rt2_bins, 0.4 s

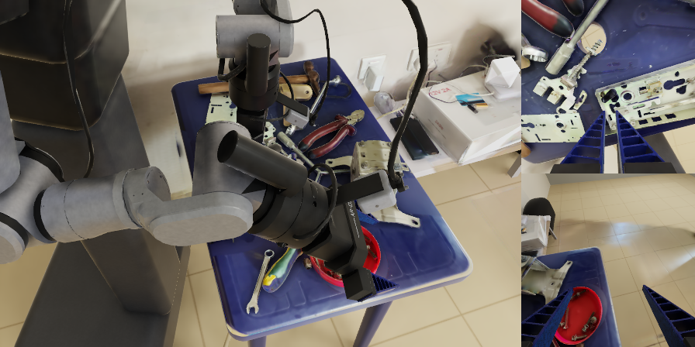R 441 -218 161, 81 12 -58, 15 -99 1, 103. L 223 73 46, -1 4 -100, -6 -100 -4, 17. Camera 283 -532 705, -4 64 -77, 100 6 0

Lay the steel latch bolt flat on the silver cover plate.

0 128 128 128 128 128 128 0 144 139 129 130 143 76 214
